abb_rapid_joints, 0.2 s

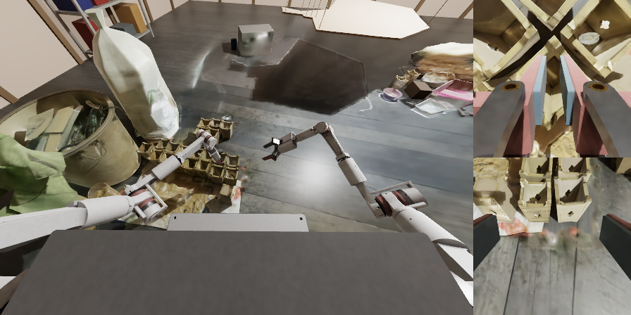R joints 138 -69 -122 -60 75 80 -68, 624 -146 338, 10 66 -74, 99 -15 0, 77. L joints -116 -95 134 -66 -17 77 13, 640 117 209, 12 -17 -98, -81 -59 0, 11. Torso joints 109. Base. Camera 117 0 1046, 56 1 -83, 1 -100 0
T_ROB_R: MoveAbsJ [137.8,-69.5,-122.1,-59.7,75.4,79.8,-68.1], vmax, fine, tool0;
T_ROB_R: g_MoveTo 77.1;
T_ROB_L: MoveAbsJ [-116.4,-95.2,133.6,-65.9,-17.0,77.0,12.6], vmax, fine, tool0;
T_ROB_L: g_MoveTo 11.1;
Set_torso [108.9];
Set_base [0.0,0.0,0.0];

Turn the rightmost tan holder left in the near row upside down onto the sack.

T_ROB_R: g_MoveTo 78.1;
T_ROB_L: g_MoveTo 11.4;
Set_base [2.7,9.5,-0.1];
